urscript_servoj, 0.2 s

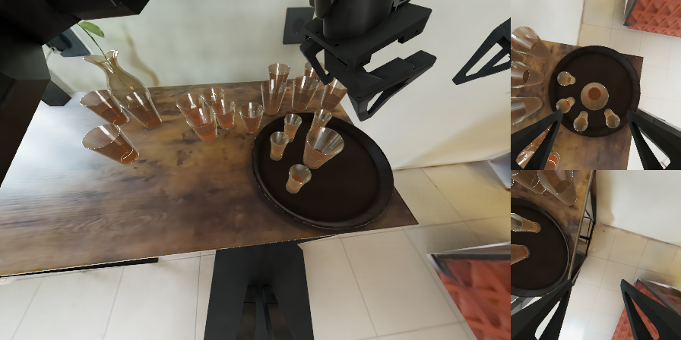R joints -123 73 112 -103 -100 -7 82, 520 -384 186, 24 9 -97, 38 -93 0, 71. L joints 100 -11 -81 113 102 30 -71, 433 -107 197, 9 -41 -91, -96 -28 3, 98. Torso joints 12. Base. Camera 216 26 327, 50 1 -86, 2 -100 0
servoj([-2.1400, 1.2728, 1.9577, -1.8012, -1.7466, -0.1180, 1.4340]) # right
rq_move(73) # right
servoj([1.7408, -0.1924, -1.4074, 1.9758, 1.7767, 0.5206, -1.2437]) # left
rq_move(4) # left
set_torso([0.012])
set_base([0.000, 0.000, 0.0000])

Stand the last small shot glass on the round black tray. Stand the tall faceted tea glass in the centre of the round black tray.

rq_move(69) # right
servoj([1.7678, -0.1998, -1.4229, 1.9820, 1.7886, 0.5206, -1.2365]) # left
rq_move(1) # left
set_base([0.000, 0.000, -0.0005])
